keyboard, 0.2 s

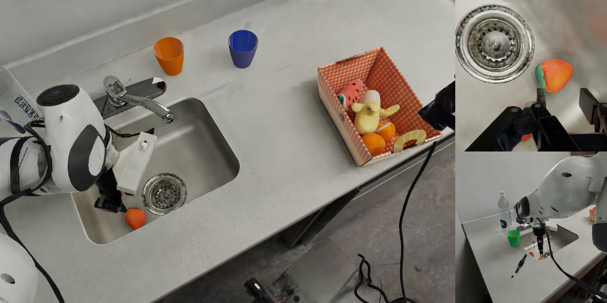R -242 807 267, 10 97 -21, -21 -18 -96, 43. Camera 769, 0 90 44, 100 0 0

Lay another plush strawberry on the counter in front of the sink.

> d1 f13 s3 z33
